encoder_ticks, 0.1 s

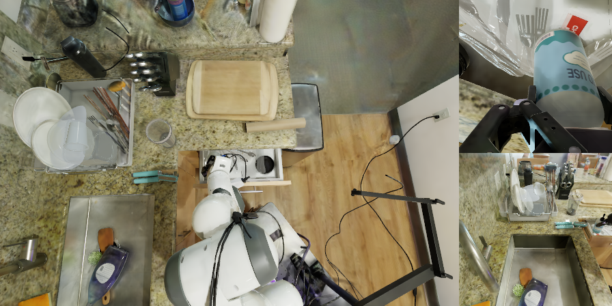R joints -5 29 -14 -150 -5 212 -4, 504 -183 126, 51 -22 -83, 17 97 -15, 64. Camera 312 -126 1123, 17 -13 -98, -60 -80 0
1992,2383,1884,339,1992,4465,2001,64

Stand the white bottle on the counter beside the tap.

1990,2374,1884,332,1991,4462,2002,24
